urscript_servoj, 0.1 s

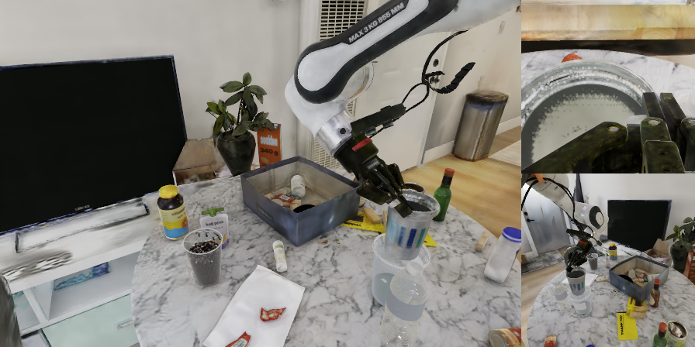R joints -4 32 13 -93 2 73 11, 428 88 264, -81 1 -58, 1 100 -1, 6. Camera 267 612 584, 65 -61 -44, -69 -72 -2
servoj([-0.0653, 0.5592, 0.2299, -1.6283, 0.0410, 1.2687, 0.1899])
rq_move(238)

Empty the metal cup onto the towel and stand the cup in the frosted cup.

servoj([-0.0559, 0.6507, 0.2207, -1.6184, 0.0198, 1.3352, 0.1799])
rq_move(255)
